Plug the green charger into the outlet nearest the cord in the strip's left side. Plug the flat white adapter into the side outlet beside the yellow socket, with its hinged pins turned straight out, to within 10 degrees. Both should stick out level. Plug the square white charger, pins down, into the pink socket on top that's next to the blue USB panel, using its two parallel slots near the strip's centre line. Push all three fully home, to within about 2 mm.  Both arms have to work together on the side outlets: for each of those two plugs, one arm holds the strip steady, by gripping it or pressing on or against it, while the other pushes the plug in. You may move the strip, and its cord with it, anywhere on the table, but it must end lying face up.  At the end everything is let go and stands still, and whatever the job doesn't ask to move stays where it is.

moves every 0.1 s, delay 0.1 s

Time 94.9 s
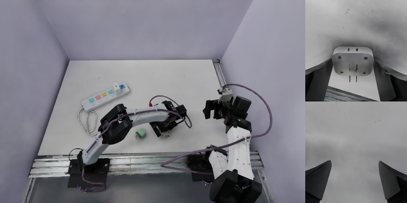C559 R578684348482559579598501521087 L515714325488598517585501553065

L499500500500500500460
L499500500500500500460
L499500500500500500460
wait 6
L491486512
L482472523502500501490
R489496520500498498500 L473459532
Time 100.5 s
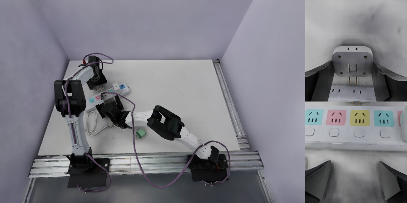C559 R429712366450537578584500554087 L406713403472588538584504554065

R500500504 L503489509505502499490
R500500504 L503489509505502499490
R500499503 L503489509505502499490
R501499503 L503489509505502499490
R501499503 L503489509505502499490
R501499503 L503489509505502499490
R501500503 L502489507504502499490
R501499503 L501490505503502500490
R501499503 L500490504
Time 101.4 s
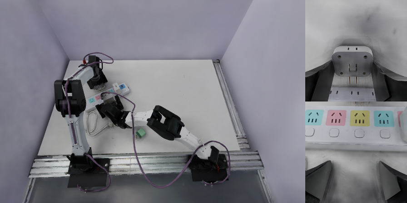C559 R429712366450537578584500554087 L407712405473588540585501553065

R501499503 L499490503
R501499503 L499490503
R501500503 L499490503
R501499503 L499490503
R500499502 L499490503
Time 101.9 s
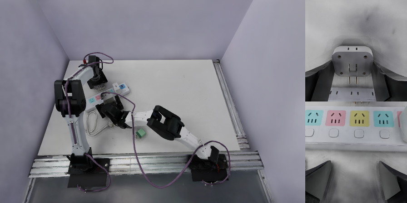C559 R429712367450536579584500554087 L407712405474588540585501553065

R500500502 L499490503
R500500502 L500490503
L499490503
L500490503
L500490503
R499499504 L502491501505500502490
R497499507 L505492498507500503490
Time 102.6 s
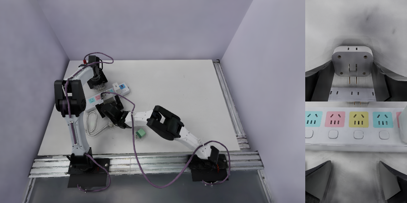C559 R429712367451536579585500553087 L407712405474587541585502552065

R495498510 L507493495509501504490
R494498510500501499500 L507494495509500505490
R494498510 L502494500508499505490
R494497509 L498494504506499504490
R496498505 L495495505504498503490
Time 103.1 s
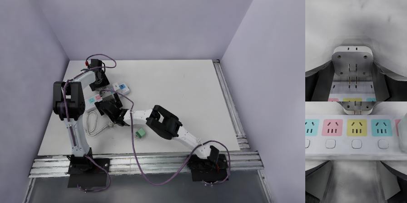C559 R427712372452536580586499552087 L411712402473584547587500550065

R498498502 L494495504503498502490
R499498500 L494496502502498502490
R499498500 L494496501502498502490
R499498500 L494497501501498502490
R499498500 L494497500501498502490
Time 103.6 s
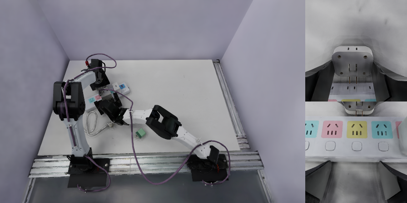C559 R427712372452536580586498552087 L411712403473583549587499550065

R499498500 L494496500501498502490
R499498500 L494496500501498502490
R499498500 L494496500501498502490
R499498500 L494496500501498502490
R499498500 L494496500501498502490
R499498500 L494496500501498502490
R499498500 L495497500
R499498500 L497497500
R499498500 L498498500
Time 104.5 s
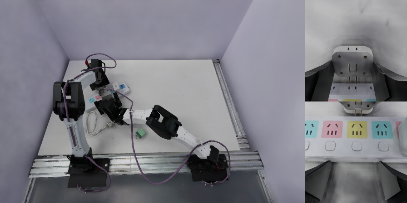C559 R427712372452536580586499552087 L410711403471582549586501551065

R499498500
R499498500
R499498500
R499498500
R499498500
R499498500
R499498500
R499498499
R499498500
R499498500
R499498500 L501501498
R499498500 L502501496
R499498500 L503501494
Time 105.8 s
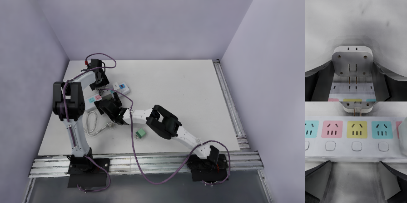C559 R427712372452537580585498552087 L410711402470582549586501551065

R499498500 L503499495
R499498500 L503498496
L505498496
L506499495
L507500495
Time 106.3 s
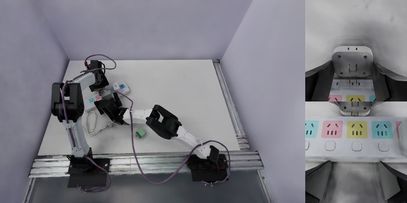C559 R427712372452537580585498552087 L410711400470582549586501551065

L507500496
L507501497
L507502497
L507503497
L507503497
L507503497
L507503497
L507503497
L507503497
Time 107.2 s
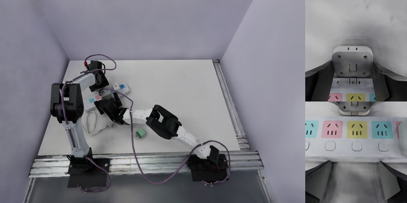C559 R427712372452537580585498552087 L410710400469581550585501552065

L507503497
L506503496
L505504496
L505504496498501498490
L505504496498501498490
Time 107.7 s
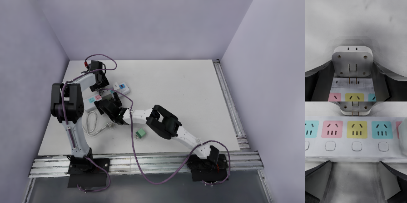C559 R427712372452537580585498552087 L410710400468580550585501553065

L505504496498501498490
L505504496498501498490
L505504496498502499490
L504504496498502499490
L504504496498501499490
L503503496497501499490
L503503496497501499490
L503504496497501499490
L503504496497501499490
L503503496497501499490
L503503496497501499490
L504504496
L504504497498501499490
L504505497
L505505497499501500490
L505505497
L505506498500500500490
L504505497
hold
R501502499 L497501502
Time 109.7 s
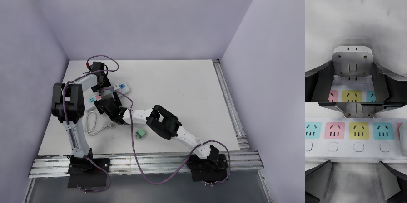C559 R426711372452536580585499552087 L413711399469581550585501552065

R501502499 L497501502
R501502499 L497500502
R501502499 L497501502
R501502499 L497500502
R501502499 L497500502
R501502499 L497501502
R501502499 L497501502
R501502499 L497500502
R501502499 L497500502
R501502499 L497501502
R501502499 L497501502
R501502499 L497500502
R501502499 L497501502
R501502499 L497501502
R501502499 L497500502
R501502499 L497500502
R501502499 L497500502
R501502499 L497501502
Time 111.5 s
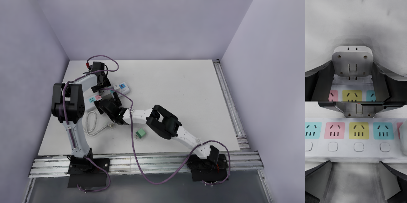C559 R426711372452536580585499552087 L413711399469581550585501552065

R501502500 L497501502
R501502500 L497500502
R501502499 L497500502
L497501502
R501502500 L500503498499500500490
L503505494497501499490
L503506492496501499490
L503507491496501499490
L503507492496501499490
L503507491496501499490
R501501500 L503508491491501496490
L504509490486501493490
R501500500 L504510489481501491490
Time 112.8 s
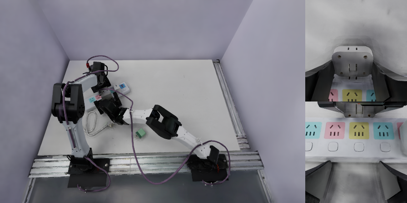C559 R426712372452536580585499552087 L413710399469582549585501552065

R501499501500501500500 L503515489478501489490
L501522487476501488490
R500498502 L500523484475500488490
R500497502 L501521483475500488490
R500497502 L501519482474500488490
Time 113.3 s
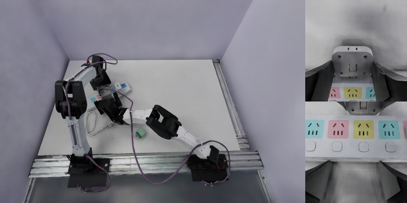C559 R426712372452536580585498552087 L415710400480592533586500551065

R499493505501501503500 L505519472477501490490
R499489509502502504500 L509520463479501492490
R499484512503503506500 L511519456480501493490
R499479516504503508500 L513519451478502493490
R499475519505504509500 L514516448476503493490
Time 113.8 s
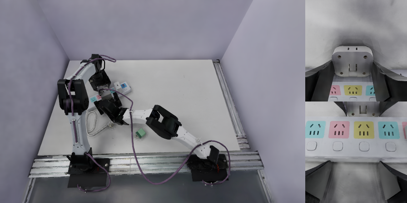C559 R426712372452536580585498552087 L415713398485596524586500552065

R499470523506504511500 L516517443474503492490
R499471522506504511500 L516517443474503492490
R499471522506504511500 L515517443474503493490
R499471522506504511500 L515517443474503493490
R499471522506504511500 L515517443474503493490
R499479516504503508500 L511515455479502494490
R499485511503502506500 L507513464484502496490
R499487510503502505500 L506513466484502496490
R499491507502502504500 L503511473487501497490
R500494505501501503500 L501509478490501497490
R500496503501501502500 L499508483492501498490
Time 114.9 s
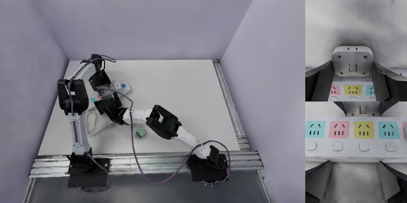C559 R426712372452536580585499552087 L415713398485596524585500552065

R500498502501501501500 L498507486493500499490
R500498502 L496506488494500499490
R500498502 L495505491495500499490
R500499501 L494504494497500500490
R500499501500501501500 L493503496
L492503498499499500490
L492502498
L492503498
L492503497
L493503498
L493503497
L493503497
L493503497
L493503498
L493503497
L495503497
L495502497
L495502497
L495503497
L495503497
L495503497
L495503497
L495503497
L495503497
L495502498
L496502498
